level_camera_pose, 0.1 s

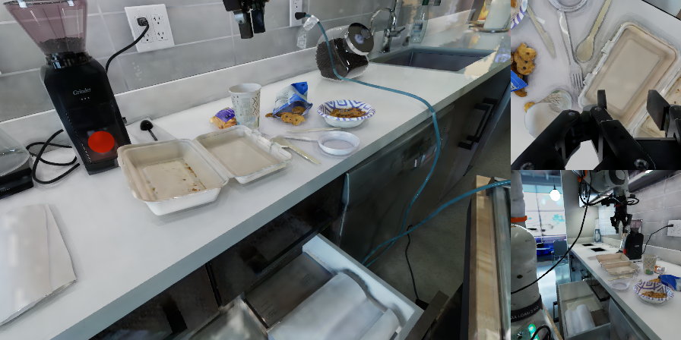R -8 39 503, 8 100 3, -46 7 -89, 41. Camera 301, -4 56 83, 100 8 0
R498510376508600503454507411041

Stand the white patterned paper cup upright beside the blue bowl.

R492514387507600506450509414041
